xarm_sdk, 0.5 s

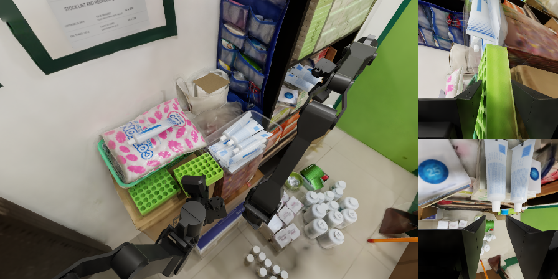R 165 -748 156, 42 -36 -84, 2 -92 40, 29. L 167 -155 74, 60 -76 -26, -34 5 -94, 36. Camera -65 10 663, 48 -38 -79, -63 -78 0
right.set_servo_cartesian([165.4, -748.1, 155.7, 154.3, -22.0, 11.3])
right.set_gripper_position(289)
left.set_servo_cartesian([166.8, -155.4, 73.5, -105.5, -13.4, -138.2])
left.set_gripper_position(356)

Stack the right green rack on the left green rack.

right.set_servo_cartesian([165.5, -748.2, 155.9, 154.2, -22.0, 11.3])
right.set_gripper_position(293)
left.set_servo_cartesian([163.3, -154.8, 84.2, -104.2, -11.7, -138.7])
left.set_gripper_position(0)
